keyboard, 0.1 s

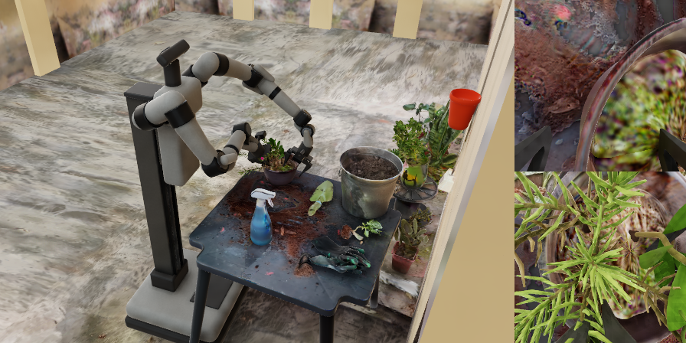R 45 1177 1787, 43 85 32, 90 -36 -25, 5. L 158 1218 1792, -46 87 -17, -84 -37 40, 80. Camera 1299, 0 56 83, 100 0 0

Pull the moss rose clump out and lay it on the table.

R> x3 L> x1
